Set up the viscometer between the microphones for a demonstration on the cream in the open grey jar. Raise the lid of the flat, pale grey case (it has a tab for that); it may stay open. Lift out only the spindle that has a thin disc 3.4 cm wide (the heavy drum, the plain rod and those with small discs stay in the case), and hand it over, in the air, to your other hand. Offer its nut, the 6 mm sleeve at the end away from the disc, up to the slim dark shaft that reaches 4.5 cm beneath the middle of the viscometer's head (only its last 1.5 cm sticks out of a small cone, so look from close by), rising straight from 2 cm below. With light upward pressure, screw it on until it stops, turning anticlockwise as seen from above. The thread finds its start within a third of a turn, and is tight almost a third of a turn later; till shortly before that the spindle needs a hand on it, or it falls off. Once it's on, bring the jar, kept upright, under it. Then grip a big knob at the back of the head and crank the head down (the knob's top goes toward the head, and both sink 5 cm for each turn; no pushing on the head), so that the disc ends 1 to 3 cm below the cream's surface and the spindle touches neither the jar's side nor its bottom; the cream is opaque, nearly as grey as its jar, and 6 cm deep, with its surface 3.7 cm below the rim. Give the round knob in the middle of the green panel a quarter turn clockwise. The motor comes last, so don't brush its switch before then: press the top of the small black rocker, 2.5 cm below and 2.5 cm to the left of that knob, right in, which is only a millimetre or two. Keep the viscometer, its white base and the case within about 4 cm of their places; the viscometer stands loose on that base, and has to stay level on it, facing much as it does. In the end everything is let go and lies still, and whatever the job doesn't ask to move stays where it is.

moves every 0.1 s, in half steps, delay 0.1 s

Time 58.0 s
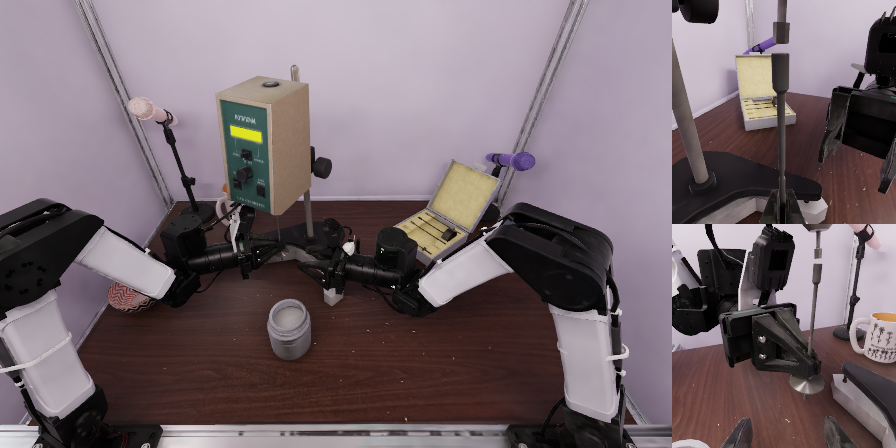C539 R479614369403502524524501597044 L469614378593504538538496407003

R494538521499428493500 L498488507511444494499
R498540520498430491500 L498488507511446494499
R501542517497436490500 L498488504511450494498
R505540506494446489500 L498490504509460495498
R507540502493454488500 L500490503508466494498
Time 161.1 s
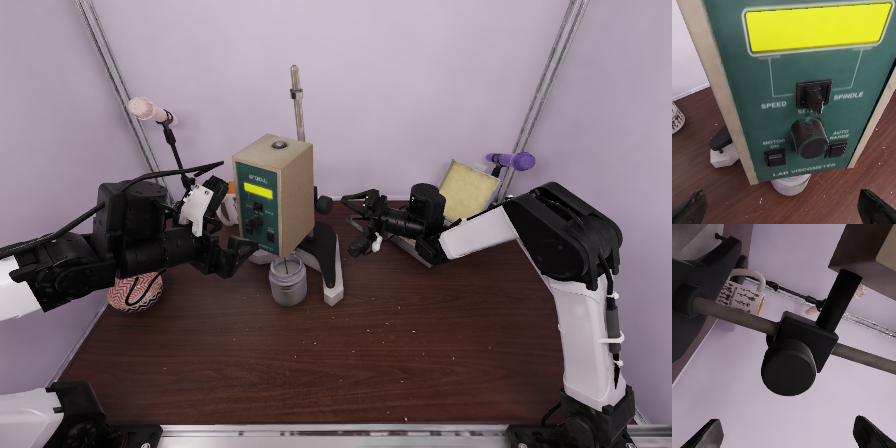C539 R502610405409502542482407467080 L452592361552544573581500442094

done
